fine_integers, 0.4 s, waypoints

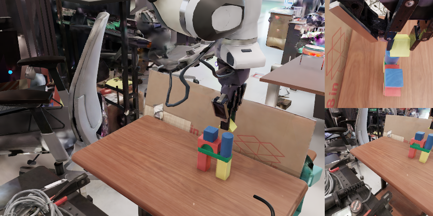R 633 -87 176, 2 1 -100, -99 -13 -2, 29. Camera 52 -398 546, 66 60 -46, 67 -74 0
63253,-8688,17633,-23427,20652,-200,2931

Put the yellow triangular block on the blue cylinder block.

64162,-8941,16604,-23220,21015,-345,0
